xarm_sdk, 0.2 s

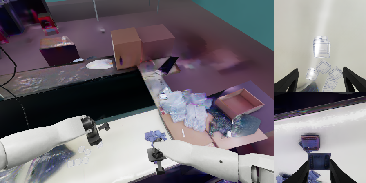R 378 -53 67, -1 1 -100, -12 99 1, 31. L 472 320 130, 1 0 -100, -88 -48 -1, 67. Base. Camera 161 59 980, 63 0 -77, 0 -100 0
right.set_servo_cartesian([377.9, -52.5, 67.2, 179.3, -0.3, -173.3])
right.set_gripper_position(289)
left.set_servo_cartesian([472.3, 319.8, 130.0, -179.5, -0.4, -61.3])
left.set_gripper_position(634)
base.move(0.0, 0.0, 0.0)

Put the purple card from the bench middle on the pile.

right.set_servo_cartesian([375.3, -56.9, 67.1, 179.3, 0.0, -172.3])
right.set_gripper_position(246)
left.set_servo_cartesian([472.3, 319.8, 130.0, -179.4, -0.5, -61.4])
left.set_gripper_position(647)
base.move(0.0, -0.1, 0.0)
